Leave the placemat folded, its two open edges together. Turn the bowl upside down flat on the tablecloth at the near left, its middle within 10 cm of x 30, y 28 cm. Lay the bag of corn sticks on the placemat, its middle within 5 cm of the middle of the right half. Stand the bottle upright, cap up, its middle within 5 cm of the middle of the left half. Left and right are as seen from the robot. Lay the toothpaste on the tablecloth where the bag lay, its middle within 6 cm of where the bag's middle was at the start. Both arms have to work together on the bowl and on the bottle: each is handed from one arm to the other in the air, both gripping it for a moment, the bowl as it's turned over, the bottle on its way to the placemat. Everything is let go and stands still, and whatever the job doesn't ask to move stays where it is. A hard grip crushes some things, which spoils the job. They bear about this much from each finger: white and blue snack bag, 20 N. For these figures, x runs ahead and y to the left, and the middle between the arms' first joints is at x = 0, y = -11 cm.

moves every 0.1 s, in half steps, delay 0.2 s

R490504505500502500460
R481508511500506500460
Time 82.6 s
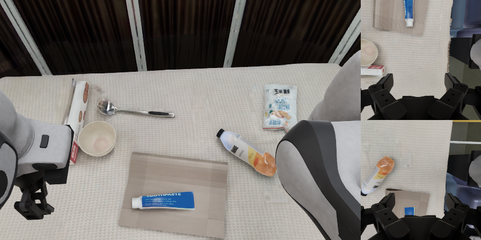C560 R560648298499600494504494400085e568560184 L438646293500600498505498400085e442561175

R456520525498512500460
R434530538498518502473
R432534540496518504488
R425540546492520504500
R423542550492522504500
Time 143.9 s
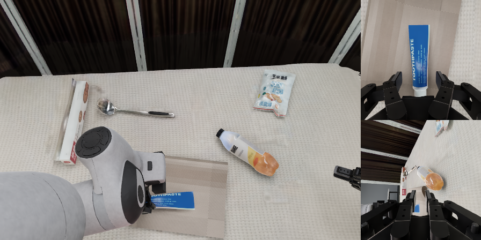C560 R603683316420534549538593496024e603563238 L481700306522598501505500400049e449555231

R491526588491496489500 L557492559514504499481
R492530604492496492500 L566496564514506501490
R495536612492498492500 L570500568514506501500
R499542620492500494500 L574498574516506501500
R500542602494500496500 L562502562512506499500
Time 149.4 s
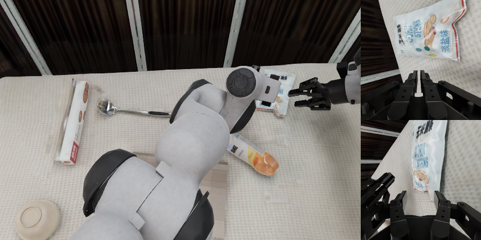C560 R594703387428564525560577477046e606596279 L563705402531577556474564427007e488620278

L504500500
hold
L496502502
hold
hold
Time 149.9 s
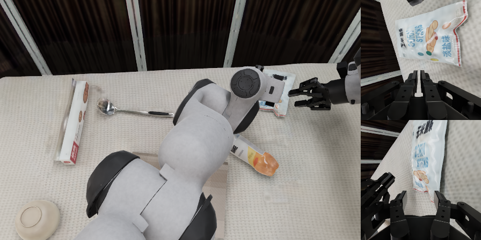C560 R594703387428564525560577477046e606596279 L565704401531576557474564428007e489621277

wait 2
R498506506 L498504504
R495510510 L496512508
R493522512 L493524512
R491534516 L491536516
R493546514 L495544512
R495550514 L500544508
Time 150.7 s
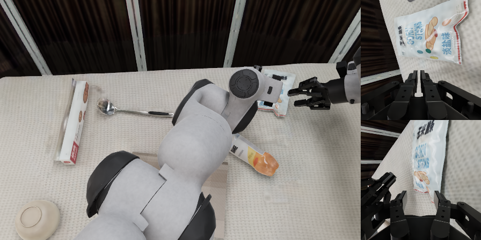C560 R594704388428564526560577477046e606596279 L564706403530576557474564428007e489623278

R497548514 L504538504
R501542514 L508528502
R503534518 L508520502
R503528520 L506516504
R503526520 L506516504
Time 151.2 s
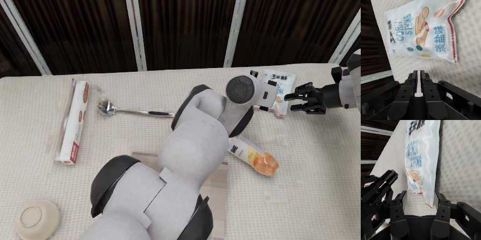C560 R593709387428565525560576476046e606598280 L563713403530577557473564428007e489629278

R503528520 L504518504
R503524520 L504514502
R503522520 L504510502
R503518520 L504506502
R503516518 L504500502
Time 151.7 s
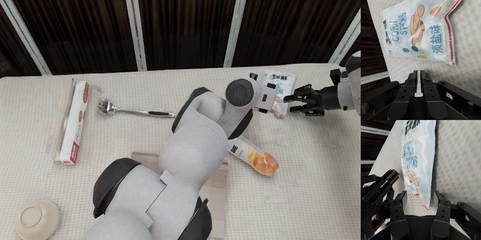C560 R593712387428565525560576476046e607600281 L563717403530577557473564428007e489632279

R503516518
R503516518
R503514516
R501512512
R502508506
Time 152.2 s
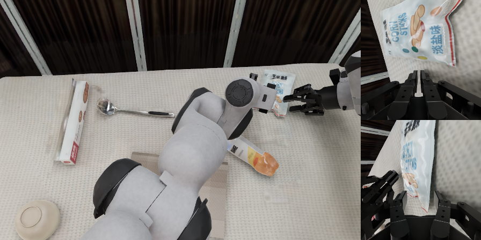C560 R593713388428564526560576477046e607601281 L564717404530577557474564428007e488633279

R500504500
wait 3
L502500500
L504502498
L512502495
L519504491
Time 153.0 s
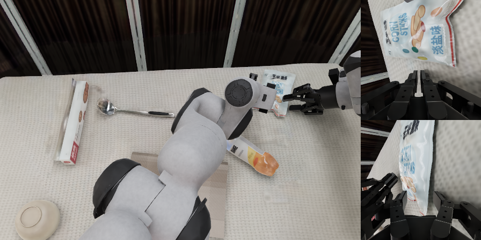C560 R593714390428564526560577478046e607603282 L564717404531576557474564428007e488633279

L531504488
L539502484
L533502486
L529502488
L523504487
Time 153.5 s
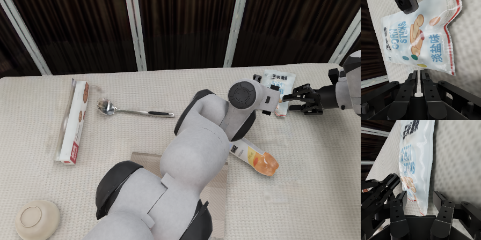C560 R593714390428564526560577478046e607603282 L568717402532576557473565429007e489635278

L521504489
L521506487
L523506487
L523506485
L525506485
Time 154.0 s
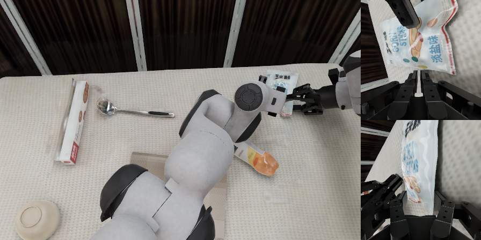C560 R593714390428564526560577478046e607603282 L571716401533575557473565429007e491637277

L521508485
L515508489
L507508490
L502508492
L502508494
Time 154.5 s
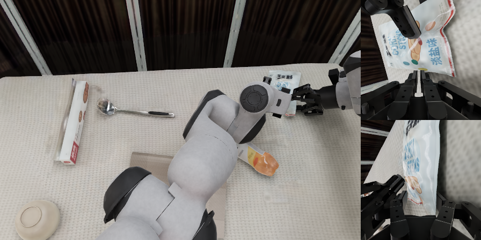C560 R593714390428564526560577478046e607603282 L575716400533575557473565429007e492639276

L502508494
L502508494
L502508494
L500508494
L500508494
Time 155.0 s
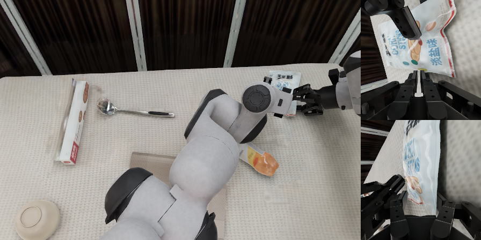C560 R593714390428564526560577478046e607603282 L575716400531576557474565428007e492639276

L500506496
L500506496
R496494500 L500506496
R494490502 L500506496
R490484505504500504492 L500506496
R487476509508498508492 L500506496
R485474515515496515492 L500506496
R485470523521494521500 L500506496
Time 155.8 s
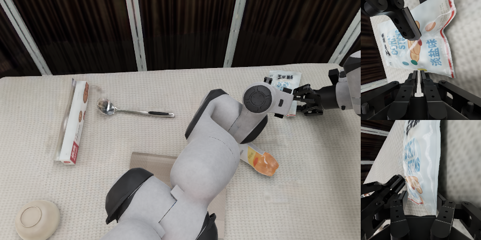C560 R593714389428564525560577478042e607603282 L575717400531576557474565428007e492639276

R488470529523498523500 L500506496
R490472537525498525500 L500506496
R491474546524498527500 L500506496
R495474546521500523500 L498504498
R497476546517504517500 L498504498
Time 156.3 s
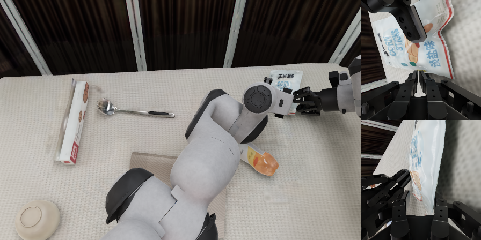C560 R591713388422557525555582487038e610605281 L575717399531576557474564428007e492639276

R501478544513506513500 L498504498
R502476542510506509500 L498504498
R504476540510506509500 L500504498
R506476538510506509500 L500504498
R504480534508506506500 L498504498
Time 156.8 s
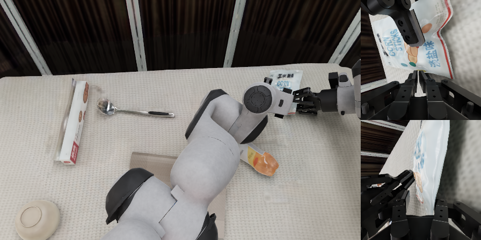C560 R590712389418551527550586492038e612609282 L575717399531576557474564428007e492639276

R505488522506504504500 L498504498
R505496510 L498504498
R504502502
R502504496
R500504494
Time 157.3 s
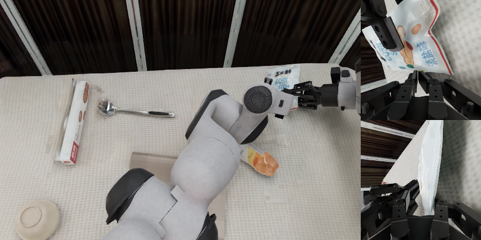C560 R590709394417547531547588494038e612610282 L575717399531576557474564428007e492639276

R500504494
R500504494
R500504494
R500504494
R500504494
R500504494
R500502494
R500502494
R500502494
R498502494
R498502494
R498500496
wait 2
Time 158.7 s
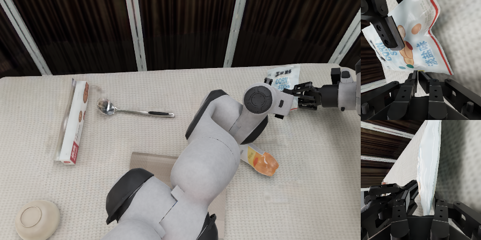C560 R590710394417547531547588493038e612611282 L575717399531576557474564428007e492639276

hold
R502498498500500498478
R502498498500500498478
R502498498500500498479
R496494500500500500495
R494492502
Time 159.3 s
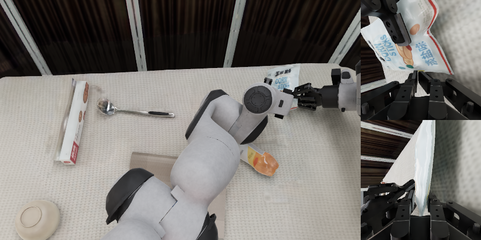C560 R591710393417547531548588493019e612611282 L575717399531576557474564428007e492639276

R494492502
R496494504
R496494504
R496496504
R496498504
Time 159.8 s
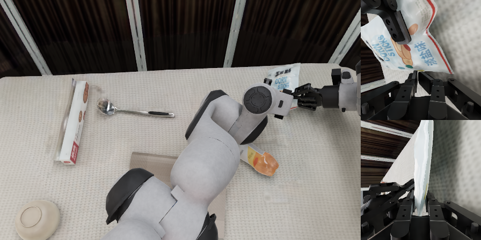C560 R591710393417547530548588494016e612610282 L575718399531576557474564428007e492639276

R498498504
R498498504
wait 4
L502496500
L502496500
L502496500
hold
hold
L496492498
L490486495
R502494498 L471470488
R504490494502498502500 L455456481
R509478483504498504500 L435440476
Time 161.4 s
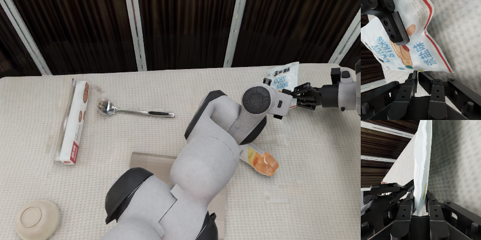C560 R590709393417547531548588493016e612610281 L574717399531576557474565428007e492637276

R516470473506498506500 L425432474
R520470467506498506500 L425434478
R527462450510496509500 L423436479
R528458438513496511500 L425440482
R524466439513496511500 L437454488
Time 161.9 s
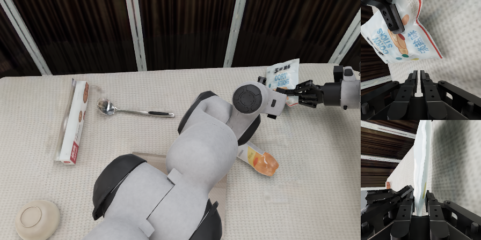C560 R590705393416544531545589495016e614608280 L567710395532576557473565429007e491620275

R521476447512498509500 L450466495
R515486457510498507500 L462476504
R510492467510498505500 L469482508
R506494470510498505500 L473484514
R506496474508498504500 L475484519
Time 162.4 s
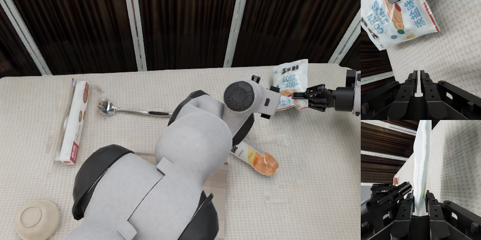C560 R594699386413538532540592500016e618604275 L561704391532577555472563428007e488608274

R507496476508498504500 L477482521
R509498481506500502500 L477482523
R511498485 L479482523
R509500486 L479484521
R509500486 L485490515
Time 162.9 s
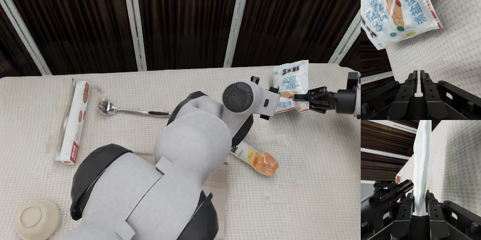C560 R594698384412536532538592502016e618604273 L560704390532577555473563428007e488607274

R507500486 L494496508
R509500486
R509502486 L502502498
R507502488 L504502498
R504502492 L504502498
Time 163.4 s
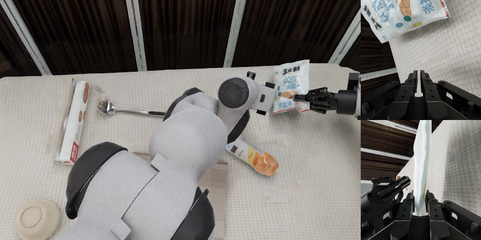C560 R594698383412535533538592504016e619603273 L558702393531576557474564428007e487606274

hold
hold
hold
R498500504
R498502504
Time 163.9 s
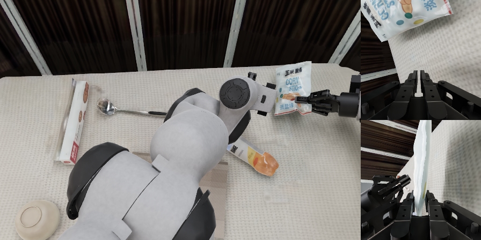C560 R595698381412534533538592504016e619602272 L558702392531576557474564428007e487606274

R498502504
hold
hold
R502502502
R504502502
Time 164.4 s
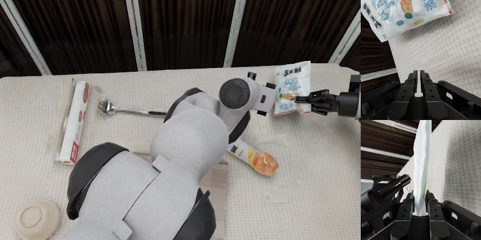C560 R595698381412534532538592505016e619602272 L558702393531576557473564428007e487606274

R504502502
R502500502
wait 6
R502498494 L492496494498500498540
R503496484 L485490485496498498540
R506492460500504500500 L468480464492496498540
R508486436 L449466443488494499538
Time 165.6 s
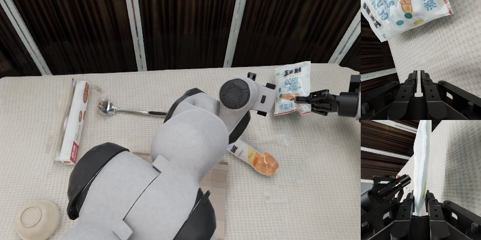C560 R595698381412535532538592504016e619601272 L558703392531577557474564428020e487605273

R506486426500506500500 L446460439486494499525
R507484414500506500500 L438452428484494499512
R505482408500508500500 L433450418482494497500
R504482402500508498500 L429452410478494497500
R499486418500506498500 L441462418482494499500
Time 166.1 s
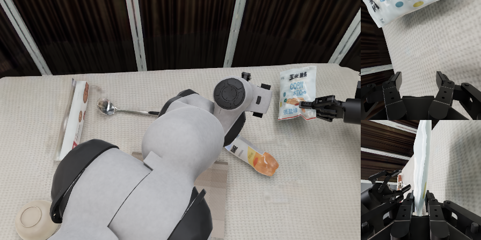C560 R597696373413534535537593503016e619595267 L550698386529579554477560423058e484596271

R497486418500506498500 L441462416480496499500
R497486416500506498500 L439464412480494499500
R497486410500506498500 L435464406478494499500
R496488424500506496500 L445468421482496499500
R499486420500506496500 L443468418482496499500
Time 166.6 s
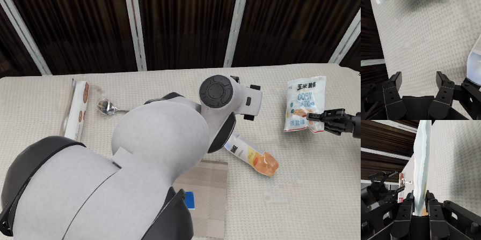C560 R599693361414533538537593502016e619587260 L541694376527584548481553417058e478584266

R497484418500506498500 L441468414482494497500
R497482410500506498500 L435470408480494499500
R496486424 L447474421484496499500
R497482420500504500500 L443476416484496499500
R495480416500504500500 L441478414482496497500
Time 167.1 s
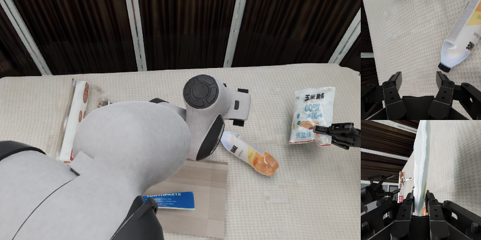C560 R600691349416534542538593500016e616579253 L531690365525588541485545412058e471574259

R495478410500506500500 L435480406480496497500
R494480424 L445480421484498499500
R495480420502504500500 L441482420486500501500
R493478417502504500500 L441486416484500499500
R493478411502506500500 L437490408482498499500
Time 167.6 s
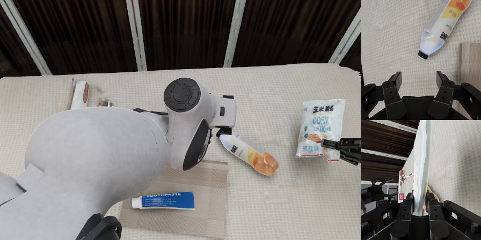C560 R602689337418535545538592498016e613573247 L521688353524591533491536407058e464567253

R492482425 L446490423486500499500
R492482429 L443494420488500499500
R492482433500504500500 L443496418486500499500
R492482433 L437502412484500499500
R491486443 L448498425488502499500
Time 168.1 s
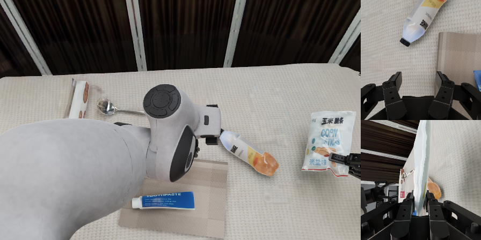C560 R604686324420535548538592497016e608567241 L510689340523594524496526403058e458561246

R489488453502502500500 L446500425488500499500
R488492461 L444504423486500499500
R486494465 L439510416484500499500
R488494471 L450506429488500499500
R487496477 L448508429488500499500
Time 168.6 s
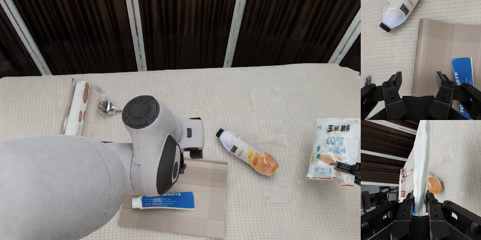C560 R604684319421535550538592496016e605565238 L501692330522596517500517401058e454558241

R487496481 L448510425488500499500
R487496483 L445512421486500497500
R487496483 L452508431490502497500
R489496483 L455506439492502498500
R489498483 L461504446492502498500
